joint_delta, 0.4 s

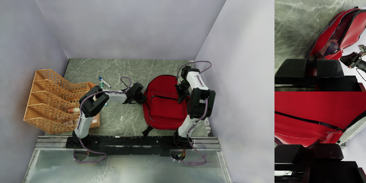R joints -8 103 79 -71 -3 -10, 266 -338 98, -9 6 -99, 4 -100 -6, 0. L joints -50 121 71 4 3 -86, 310 -121 28, 41 -56 -72, 43 -57 70, 0. Camera -185 -18 960, 52 -2 -85, 0 -100 3

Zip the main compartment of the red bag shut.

R498515512560504476500 L488466492510510507500
